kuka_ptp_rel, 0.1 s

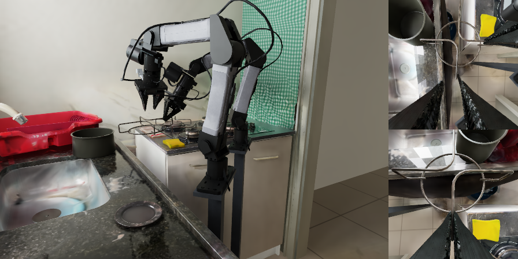R joints 23 75 53 -37 -12 -18, 287 -38 141, 39 39 -83, 70 -71 -1, 5. L joints -14 80 78 -69 11 28, 282 101 208, 26 -25 -93, -69 -72 0, 34. Camera -186 922 348, 33 -91 -23, -94 -34 0

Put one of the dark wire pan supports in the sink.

R: PTP_REL {A1 -0.07, A2 -0.01, A3 0.02, A4 0.13, A5 -0.06, A6 0.12}
R: GRIP(0.0)
L: GRIP(34.1)
